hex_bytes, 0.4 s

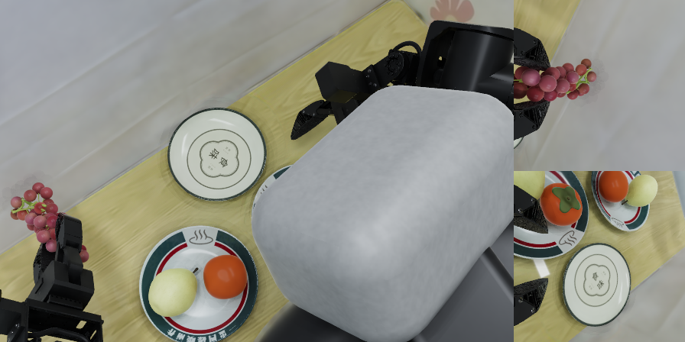R 72 958 349, -60 77 -20, -23 7 97, 60. L -294 865 199, -29 56 78, 57 -55 61, 36. Camera 1035, 0 95 32, 100 0 0

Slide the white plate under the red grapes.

82BAC99408426206815A7800800800800800800FFF
